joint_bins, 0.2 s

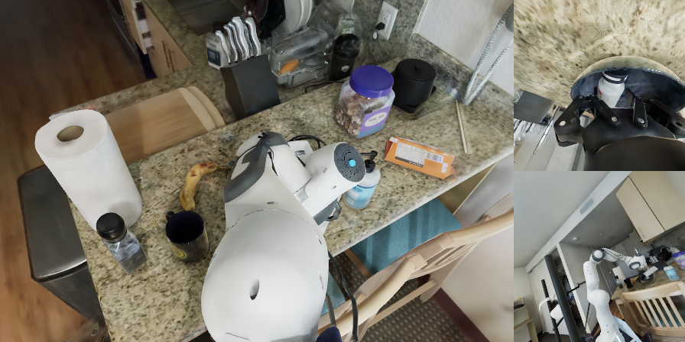R joints 3 8 -13 -124 47 140 -110, 616 -34 38, 34 38 -86, -88 46 -15, 66. Camera 127 -25 788, 61 2 -79, 3 -100 0

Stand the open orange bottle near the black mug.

128 128 128 128 128 128 128 189
